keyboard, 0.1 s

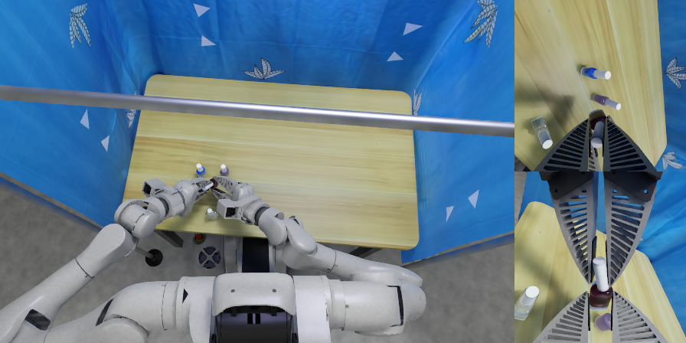R -134 1199 379, -60 57 56, 17 -59 79, 32. L -164 1170 365, 38 79 49, 36 -61 71, 19. Camera 1299, 0 94 33, 100 0 0

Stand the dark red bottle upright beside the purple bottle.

R> x32 L> s1 x19
